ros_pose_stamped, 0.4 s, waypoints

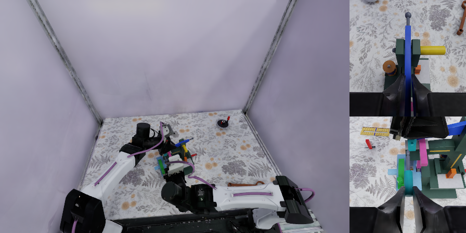R 209 60 225, 93 26 -27, 26 -96 -1, 13. L 332 30 228, 25 -91 -33, -96 -27 2, 8. Camera -95 53 879, 70 -5 -72, -9 -100 -2
right_pose: {position: {x: 0.2086, y: 0.0600, z: 0.2248}, orientation: {x: -0.790, y: -0.103, z: -0.599, w: 0.084}}
right_gripper: {position: 0.0125}
left_pose: {position: {x: 0.3318, y: 0.0304, z: 0.2285}, orientation: {x: 0.653, y: -0.489, z: 0.457, w: 0.354}}
left_gripper: {position: 0.0083}

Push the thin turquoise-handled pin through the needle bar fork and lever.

right_pose: {position: {x: 0.2167, y: 0.0566, z: 0.2219}, orientation: {x: -0.786, y: -0.110, z: -0.604, w: 0.078}}
right_gripper: {position: 0.0000}
left_pose: {position: {x: 0.3318, y: 0.0303, z: 0.2283}, orientation: {x: 0.653, y: -0.489, z: 0.458, w: 0.353}}
left_gripper: {position: 0.0000}
